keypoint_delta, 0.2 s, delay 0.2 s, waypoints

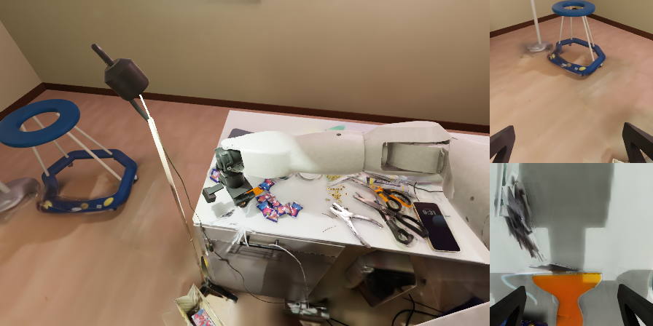R -22 674 456, 7 100 5, -50 -1 87, 78. L -348 610 40, -60 36 72, 77 2 63, 89. Base. Head -40 48. Camera 697, 0 74 67, 100 0 0

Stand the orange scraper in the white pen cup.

R500507501502500497497499505 B500500500
